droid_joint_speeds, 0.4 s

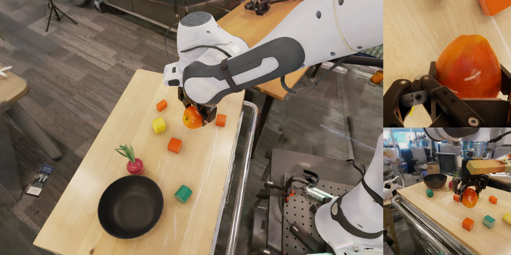R joints 1 6 -20 -127 2 132 -81, 502 -172 67, -2 0 -100, -87 50 1, 72. Camera 384 329 722, 15 -57 -81, -97 -26 0

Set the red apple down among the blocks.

[-0.01, 0.06, 0.01, -0.01, 0.03, 0.07, -0.03, 0.63]
